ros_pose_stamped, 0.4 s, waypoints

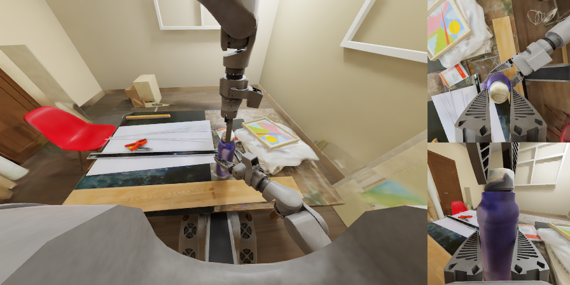R 296 -29 210, 81 53 -27, 55 -84 0, 103. L 292 -35 346, 0 0 -100, -99 13 0, 61. Base. Head 0 45. Camera -113 26 708, 70 0 -71, 1 -100 0
right_pose: {position: {x: 0.2955, y: -0.0287, z: 0.2103}, orientation: {x: -0.763, y: -0.226, z: -0.581, w: 0.172}}
right_gripper: {position: 0.1032}
left_pose: {position: {x: 0.2918, y: -0.0354, z: 0.3457}, orientation: {x: -0.659, y: 0.753, z: 0.001, w: 0.001}}
left_gripper: {position: 0.0613}
base: {forward: 0.0000, left: 0.0000, turn_left: 0.000}
head: {pan: 0.000, tilt: 0.783}

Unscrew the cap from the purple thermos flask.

right_pose: {position: {x: 0.2954, y: -0.0285, z: 0.2104}, orientation: {x: -0.762, y: -0.225, z: -0.583, w: 0.168}}
right_gripper: {position: 0.0626}
left_pose: {position: {x: 0.2919, y: -0.0354, z: 0.3479}, orientation: {x: -0.761, y: 0.648, z: -0.001, w: 0.002}}
left_gripper: {position: 0.0202}
base: {forward: -0.0004, left: 0.0005, turn_left: -0.001}
